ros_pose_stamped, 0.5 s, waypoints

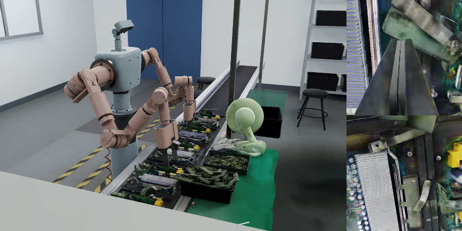R 462 -384 162, 16 -6 -99, -12 -99 4, 82. L 372 207 79, 1 0 -100, 1 -100 0, 0. Camera 946 -1677 893, -32 88 -34, 94 34 0
right_pose: {position: {x: 0.4621, y: -0.3839, z: 0.1623}, orientation: {x: 0.995, y: -0.057, z: 0.081, w: 0.023}}
right_gripper: {position: 0.0816}
left_pose: {position: {x: 0.3725, y: 0.2067, z: 0.0791}, orientation: {x: 1.000, y: 0.006, z: 0.005, w: 0.000}}
left_gripper: {position: 0.0000}

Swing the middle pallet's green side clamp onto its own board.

right_pose: {position: {x: 0.4814, y: -0.3692, z: 0.1698}, orientation: {x: 0.986, y: -0.101, z: 0.122, w: 0.041}}
left_pose: {position: {x: 0.3544, y: 0.2110, z: 0.0638}, orientation: {x: 1.000, y: 0.006, z: 0.005, w: -0.001}}
